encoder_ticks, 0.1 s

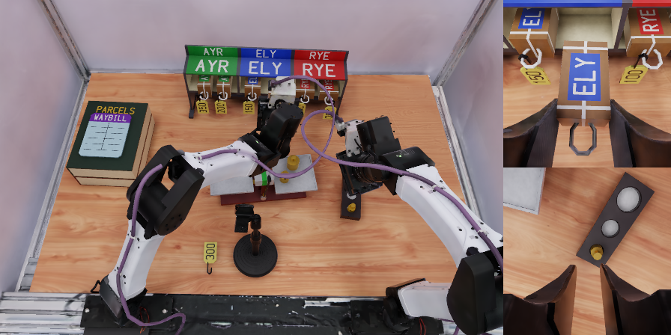R joints 18 76 56 -42 -3 -3, 280 -214 130, 45 18 -87, 37 -93 0, 25. L joints -46 125 89 14 -42 -14, 486 -33 142, 96 -2 -28, -3 -100 -2, 44. Camera -164 16 965, 50 1 -86, 2 -100 0
2250,2911,2689,1573,2016,2015,25,1526,3467,3056,2206,1570,1894,44

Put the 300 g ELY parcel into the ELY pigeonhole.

2250,2911,2689,1573,2016,2015,26,1547,3506,3107,2209,1594,1897,31
